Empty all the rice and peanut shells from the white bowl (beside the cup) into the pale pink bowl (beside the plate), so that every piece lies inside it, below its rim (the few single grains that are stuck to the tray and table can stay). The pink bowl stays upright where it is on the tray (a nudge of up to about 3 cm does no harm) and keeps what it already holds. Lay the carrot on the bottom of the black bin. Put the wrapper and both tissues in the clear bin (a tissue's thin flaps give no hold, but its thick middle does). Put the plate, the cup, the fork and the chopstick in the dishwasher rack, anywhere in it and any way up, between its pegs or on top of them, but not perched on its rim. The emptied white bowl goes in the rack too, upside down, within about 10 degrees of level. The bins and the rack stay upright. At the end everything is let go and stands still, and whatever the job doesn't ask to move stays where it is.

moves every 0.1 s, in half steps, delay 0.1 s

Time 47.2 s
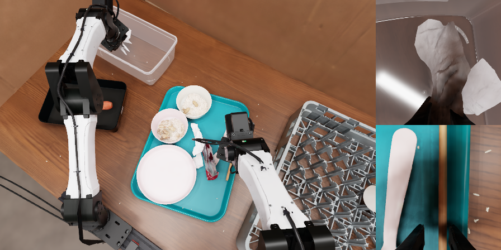C568 R538690302507596529595502469019 L437683411500588548565463567009

R502520474492498498500 L499494503
R503520473492498498500 L501496502
R503520473492498498500 L501496502
R503520473492498498500 L501496502
R503520473492498498500 L501496502
R502520474492498498500 L501496502
R504514481493498500500 L501496502
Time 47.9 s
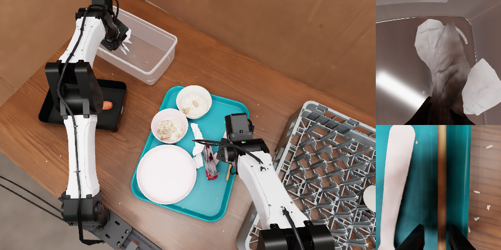C568 R537691301506596527595502470019 L437683411500587549564463567009

R506508484 L501496502
R507508485 L498496501
R508508487 L498496501
R508508487
R508508487
R508508487
R508508487
R508506487
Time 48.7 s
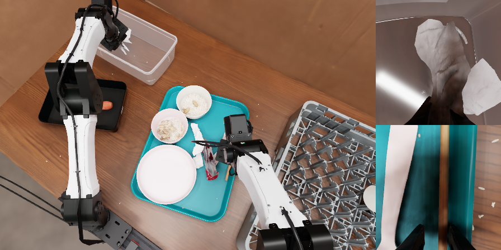C568 R537692300506596527595503470019 L437683411500587549564463567009

R508506490
R506504491
R507504493
R509504492
R507504493
R509504489
R511506488
R509504489
R507504493
R507504493
R507504493
R507504493
R507504493
R509504492
R509504492
R509504492
R509504492
R509504492
R507504493
R507504493
R507502493
R508502494
R507502495
R507502495
R507502495
R507502495
R507502495
R507502495
R507502495
R507502495
R507502495
R507502495
R507502495
R507502495
R507502495499502496495 L501500502500500500517
